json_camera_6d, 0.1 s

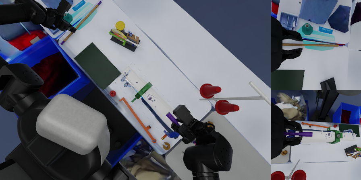R 202 162 822, -20 -1 98, 73 -67 15, 23. L -417 -417 1095, 16 -18 97, 75 66 0, 31. Camera 1104, 0 -7 -100
{"right": {"position": [0.202, 0.162, 0.822], "rotation": [-0.652, -0.745, -0.139, 0.731, -0.667, 0.146], "gripper": 0.023}, "left": {"position": [-0.417, -0.417, 1.095], "rotation": [0.640, -0.730, -0.241, 0.752, 0.659, -0.001], "gripper": 0.031}}

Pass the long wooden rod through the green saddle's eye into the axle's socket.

{"right": {"position": [0.202, 0.162, 0.828], "rotation": [-0.648, -0.750, -0.132, 0.730, -0.661, 0.174], "gripper": 0.000}, "left": {"position": [-0.411, -0.421, 1.100], "rotation": [0.638, -0.730, -0.246, 0.753, 0.658, 0.000], "gripper": 0.030}}
